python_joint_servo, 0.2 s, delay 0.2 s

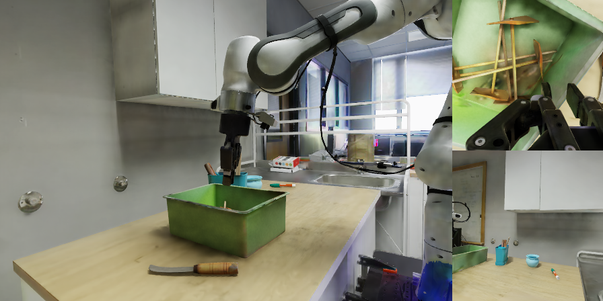R joints -16 -16 43 -129 12 125 -3, 458 255 176, 13 7 -99, -38 93 2, 25. Camera 75 786 292, 59 -81 -6, -81 -59 -4
arm.servo_j([-0.281, -0.273, 0.747, -2.247, 0.218, 2.183, -0.046])
arm.gripper.move(0.025)

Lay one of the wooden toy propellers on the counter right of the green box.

arm.servo_j([-0.300, -0.312, 0.756, -2.303, 0.237, 2.226, -0.061])
